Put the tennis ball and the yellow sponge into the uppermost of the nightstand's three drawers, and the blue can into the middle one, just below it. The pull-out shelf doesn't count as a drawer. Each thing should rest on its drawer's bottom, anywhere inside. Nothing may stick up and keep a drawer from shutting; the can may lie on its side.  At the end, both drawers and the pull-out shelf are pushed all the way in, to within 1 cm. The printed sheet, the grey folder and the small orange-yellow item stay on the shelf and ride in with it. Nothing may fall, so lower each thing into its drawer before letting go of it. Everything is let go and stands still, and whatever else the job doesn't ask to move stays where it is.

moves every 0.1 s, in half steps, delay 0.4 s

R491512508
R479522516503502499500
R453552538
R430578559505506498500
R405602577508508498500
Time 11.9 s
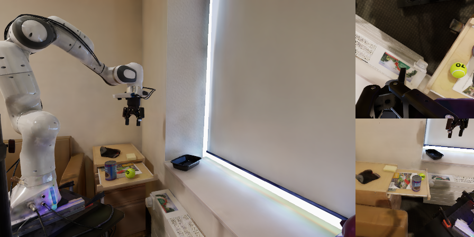C507 R437544504496599487417504556086e362446427

R394616585508510498500
R390622585508512498500
R390622585510512499500
R394620585510512499500
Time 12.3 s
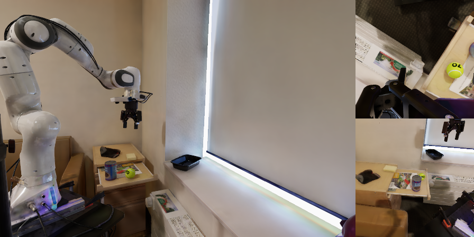C507 R431551509496599488417504556086e363446428

R397620584510512499500
R400622583508512498500
R400626583508512498500
R412622574507512499500
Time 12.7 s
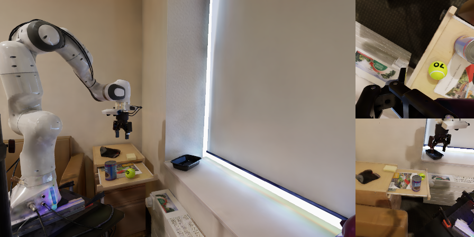C507 R415569522498600492420503559086e364447435

R424616565507512499500
R449592549504510500500
R470568536503508499500
R490536526
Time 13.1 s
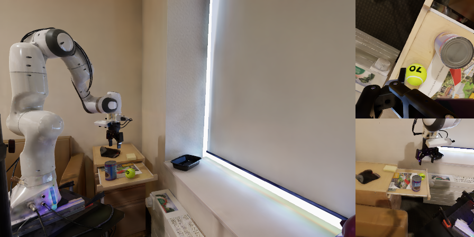C507 R399587534500600497422502563086e367449447

R501514523
R505500519
R505496516
R505496512
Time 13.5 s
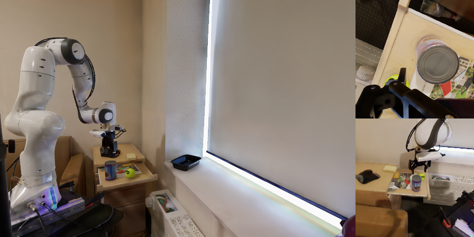C507 R390601539499600499425500566086e370453459

R504498509
R502500508
R502500505
hold
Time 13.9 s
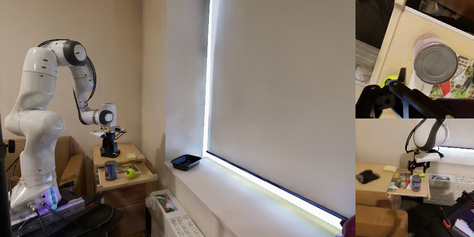C507 R390602541499600499425499567086e370454461

hold
hold
hold
hold
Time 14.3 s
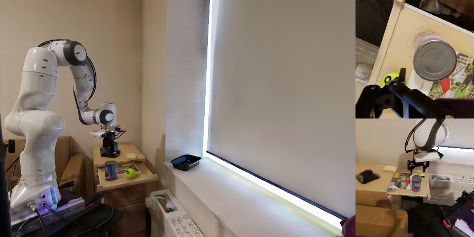C507 R390601542500600500426500567086e370454461

hold
R501514498
R500528500
R499558502
R500582504
R499592506
R500594509
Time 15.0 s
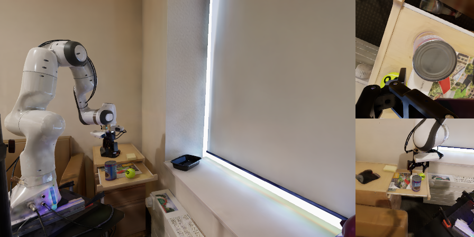C507 R390602542500600499426500567086e371454462

R501576510
R503556511
R503532511
R503514511
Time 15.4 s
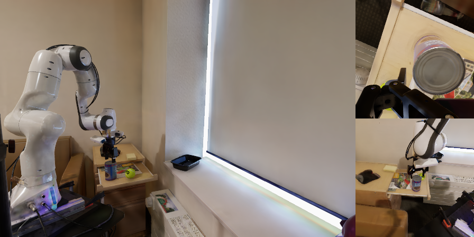C507 R390612541500600499425501567086e373458468

R502502508504500500460
R503498506504500500460
R502498504503500499460
R501498503503500499460
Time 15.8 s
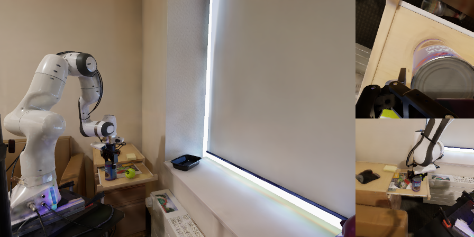C507 R390621541499600498425501567086e375463475

R501498503503500499460
R501498503503500499460
R501482503
R501464503
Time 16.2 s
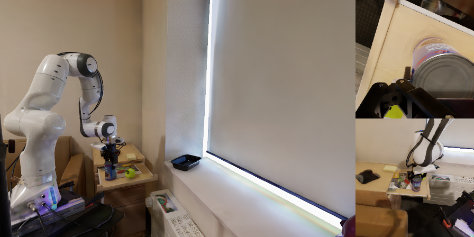C507 R390621542499600498425501567074e376464476

R495426509503498499490
R492388514
R466384547500496500490
R440392577497494501490
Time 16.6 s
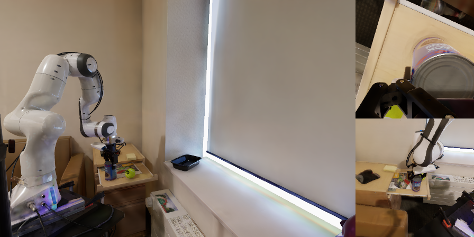C507 R390621542500600499425500567074e375463476

R414422607496494502490
R396452630496496502490
R392474641495498502490
R396490650495498502490
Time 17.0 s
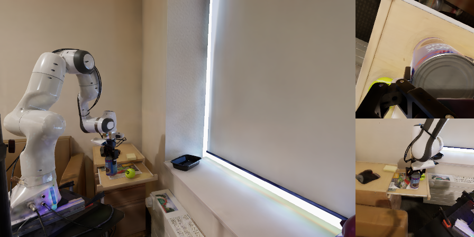C507 R389612547501600501424500565074e373461472

R403500654495498502490
R407502659493498501490
R417502651493498501490
R422502642493498501490
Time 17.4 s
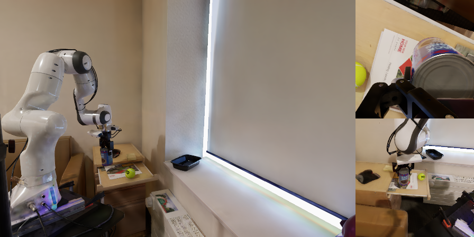C507 R374604564500600502423499563074e368462475

R443514608495498502490
R463524578
R484532544
R496534523493500501490
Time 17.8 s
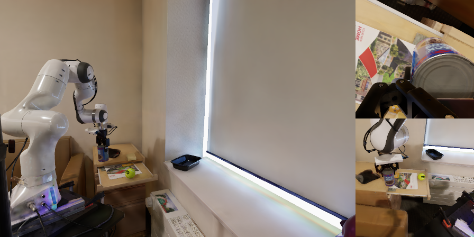C507 R360605585500600501421499562074e365471487

R499522513
R500510509
R499502506
R497504501
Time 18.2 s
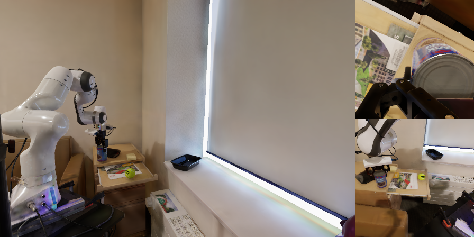C507 R354610596500600501421499561074e363481495

R497504498
R497504498
R497504498
R497504498
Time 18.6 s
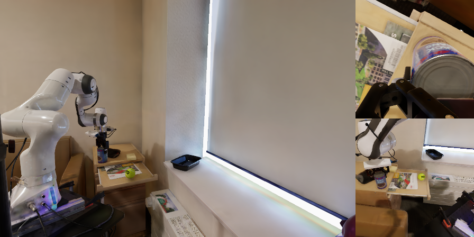C507 R354613597500600501421499561074e363484497

R498504496
R498504496
R498506496
R498506496
R496506495
R497506494
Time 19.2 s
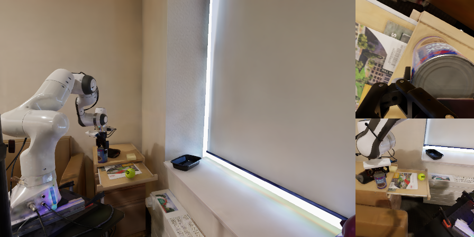C507 R354613598500600500421500561074e363484497

R497506494
R497506494
R497506494
R497506494500500500514
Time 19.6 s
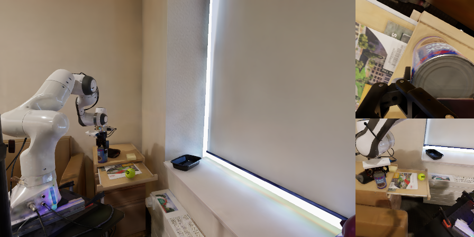C507 R354613598500600498421501561074e363485497

R498506495500500500511
R498506495500500500511
R499502497502500501507
R502490504
R502480508
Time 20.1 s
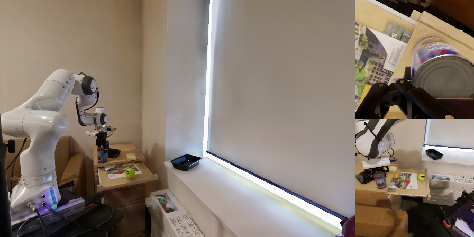C507 R354613598500600498421501561076e363485497

R503480506
R504480505
R504484500
R505490496
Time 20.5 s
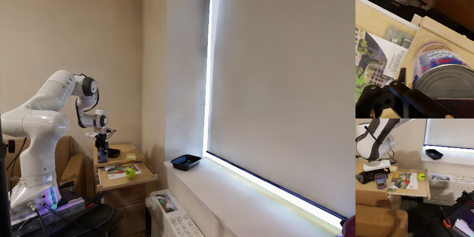C507 R354616596500600497421502561085e363486498

R504496493
R503482490
R502464492
R506426490
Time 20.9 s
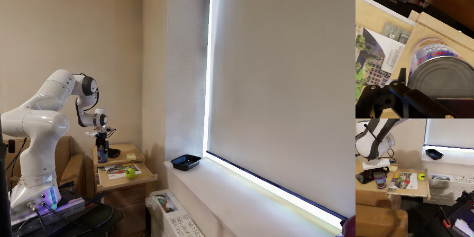C507 R354614598500600499421500561085e363485498

R512396484498502499500
R549410450498506499500
R585438419498510499500
R620474386497514501500
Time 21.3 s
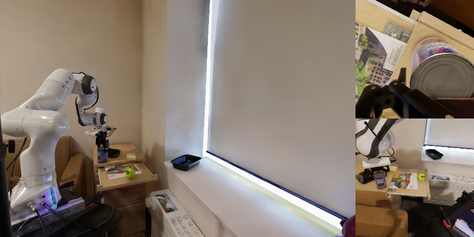C507 R354611598500600500421500561085e363483496

R641496369500516500500
R646506364502516501500
R643504362503514502500
R638500367503514502500
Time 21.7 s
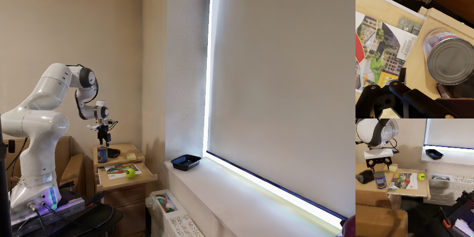C507 R362599594502600501423501564085e365474489

R636496370506514501500
R633510375506514501500
R630526381506516501500
R612550396506514501500
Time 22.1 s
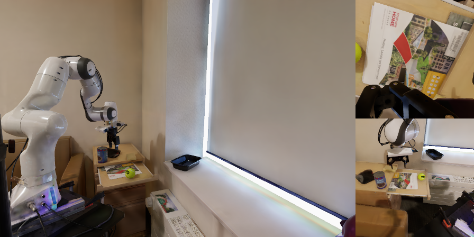C507 R386601575504600500429503571085e371466480

R597570415506514501500
R566568445506508501500
R544560472504506500500
R523542497
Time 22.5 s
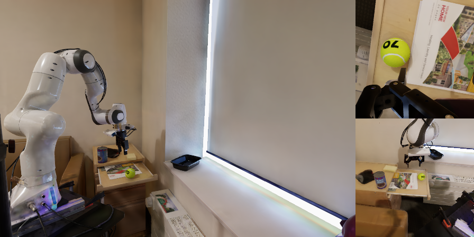C507 R409603556505600502436502577085e376461472

R510528510
R506516517
R506510517
R506510517
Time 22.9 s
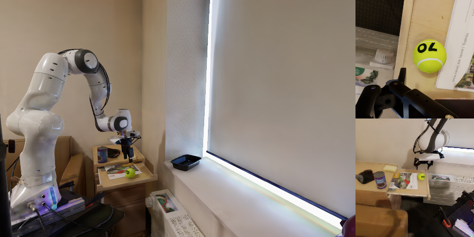C507 R419611544506600503441501581085e381461471

R506510517
R505510516
R505508515
R505506512
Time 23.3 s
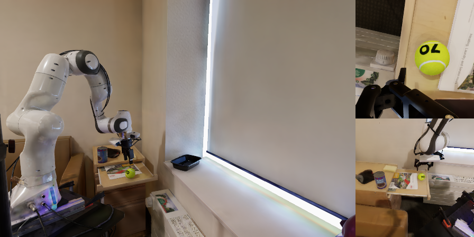C507 R420613544506600503441501581085e381462472

R504504509
R502502504
hold
hold
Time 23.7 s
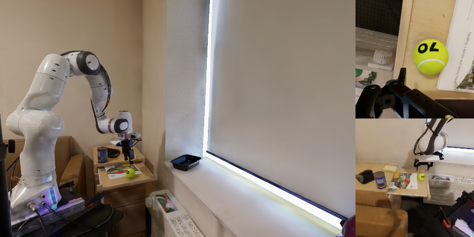C507 R420613545506600504441500581085e382463473

R499496497
R499496497
R498496496
R498496496
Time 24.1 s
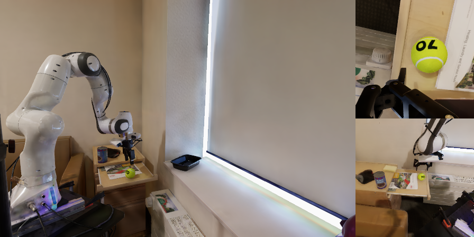C507 R421614546506600504441500581085e382465475

R498496496
R498496496
R499496497
R500512496
R500526496
R502562492
R504594493
R506610497
R508612502
R510592510
R512570516
R511544518
R509526517
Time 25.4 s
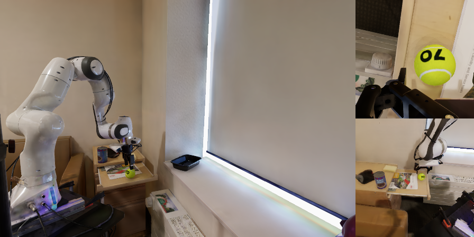C507 R420624544506600503441501581085e384469479

R506516513502500501460
R506512510502500501460
R504510509502500501460
R503512506502500501460
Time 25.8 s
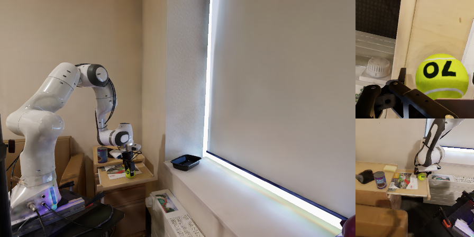C507 R421633544506600503441501581085e387475485

R502510505502500501460
R501512503502500501460
R501510503502500501460
R499510502
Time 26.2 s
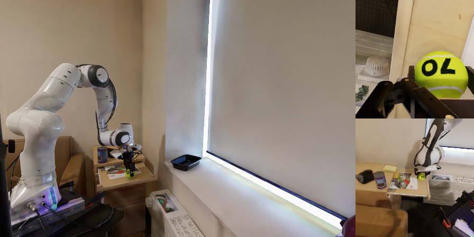C507 R422634545506600503441501581065e387476485

R500510500
R498510499
R498510499
R498510499
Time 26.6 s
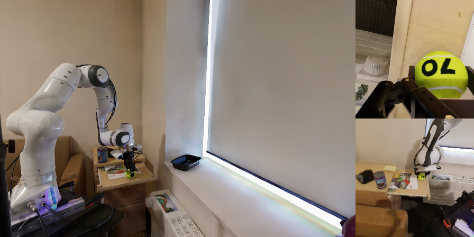C507 R422634546506600504441500580065e387476485

R498510499
R498510499
R498510499
R498492499
R498474499
R490434513499502502490
R482394527499504502490
R454386568498506503490
R429390600496506502490
R406416629496508502490
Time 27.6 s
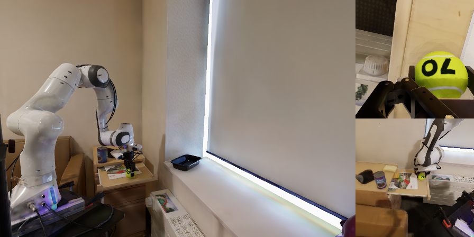C507 R422633546506600504441500581065e387476485

R394446642495510502490
R394468649495510502490
R404484653495510502490
R413494658496510500490
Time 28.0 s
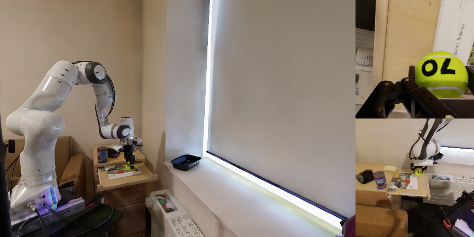C507 R418623557504600505441499581065e384473483

R418496660496512500490
R421498660494512499490
R422496658494510499490
R440510629497508498490
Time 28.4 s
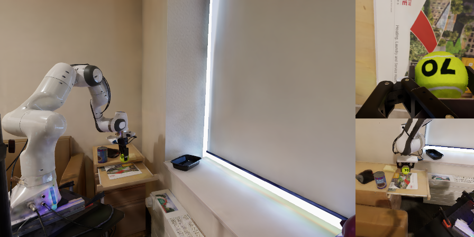C507 R401618579503600504443498582065e376477489

R456524602497508498490
R481534563497506498490
R495534536497506498490
R502522522498506496490
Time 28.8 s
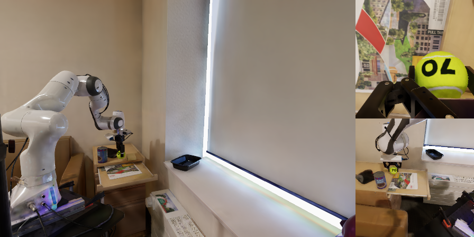C507 R389619600502600503445498584065e372489499

R501508514498506496490
R499506506498506496490
R497506501497506498490
R497506498497504498490
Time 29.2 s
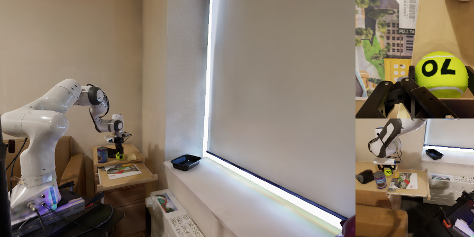C507 R385625609501600503446498584065e370500504

R498506496497504498490
R498506496497504498490
R498506496497504498490
R498506496497504498490
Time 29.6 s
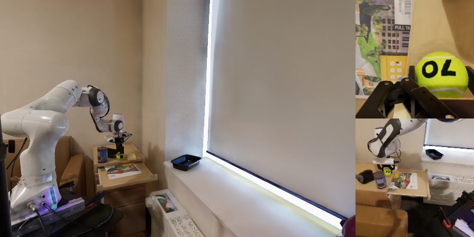C507 R385625611502600503446498584065e370502505

R498506496497504498490
R498506496497504498490
R498506496497504498490
R498506496497504498490
R498506496497504498490
R498506496497504498490
R498506496497504498521
R498506496497504498521
R498506496497504498521
R498502499498504496515
R498488503499504497507
R499480506
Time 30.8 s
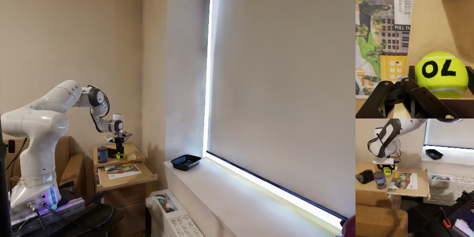C507 R385626611502600503446498584067e370502505

R500478504
R501484498
R502490492
R503494490
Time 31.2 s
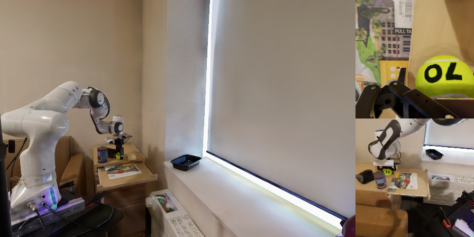C507 R385628610501600502447499585086e370504505

R503494490
R502496492
R500478491
R498462492
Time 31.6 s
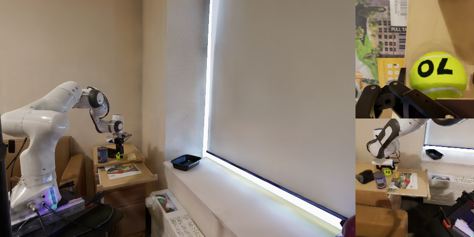C507 R384627612502600503448499585086e369504505

R497424489
R495394484
R497396448498506512500
R500412410498512524500
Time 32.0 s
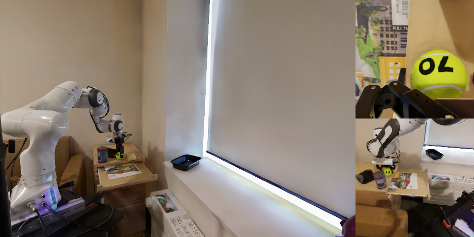C507 R385625611502600502448499586086e369503505

R503440361497522542500
R505460326498526556500
R508470307502526561500
R510472303507526561500
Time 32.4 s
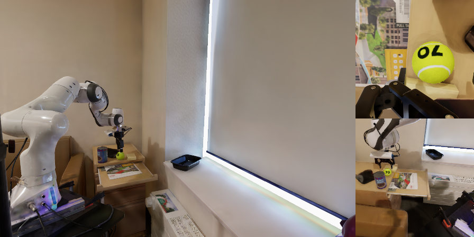C507 R385612610501600502450499586086e370494501

R518482306514524552500
R524490311519522543500
R536508318530518528500
R549520325536514518500
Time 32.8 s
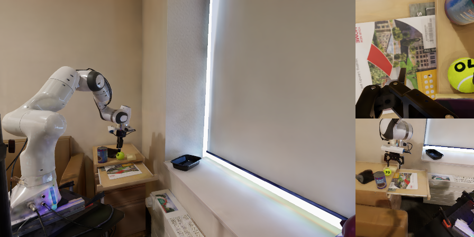C507 R387607589475597500464491593086e378479491

R563536336542510503500
R574548344545506493500
R580554355547506485500
R583558361548504484500
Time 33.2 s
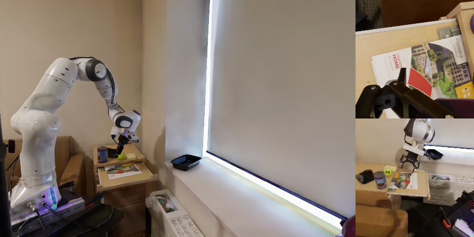C507 R392607562453587511479476595086e388468476

R577566380547504483500
R570576402547502483500
R543592453542502483500
R517606498536502486500
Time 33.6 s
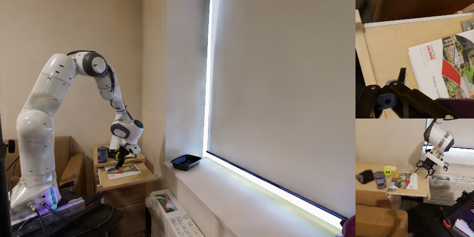C507 R402614539452582532485456588086e396464465

R499596527527500490500
R495582541518500492500
R503558536511500493500
R512536528507502492500
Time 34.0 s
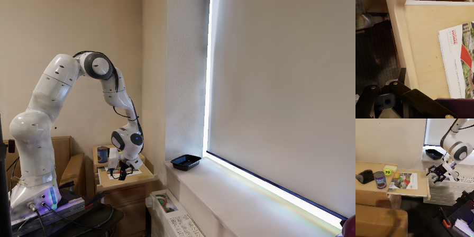C507 R411623524459575552483438576086e406467458

R518522517502502492500
R519516511501502494500
R517514507499502493500
R516514504499502493500
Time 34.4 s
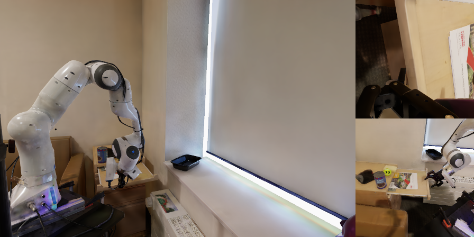C507 R408632526459570559482431570086e415476459

R511514504
R508512502
R503508502
R502506501
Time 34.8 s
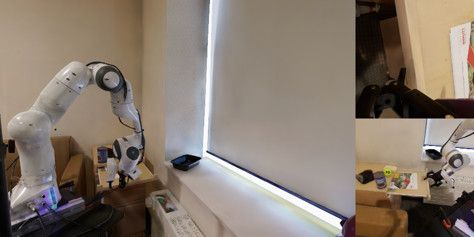C507 R409633528461570560481430569086e416478460

hold
hold
hold
R498496499
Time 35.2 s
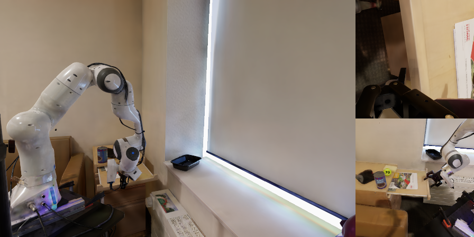C507 R411635528462571560480431569086e418479459

R498496499
R498496499
R499496497
R499496497
R499496497
R495496504502500501500
R491496511506500501500
R486494524510500503500
R481494533514500503500
R476494542518500505500
R475498548522502506500
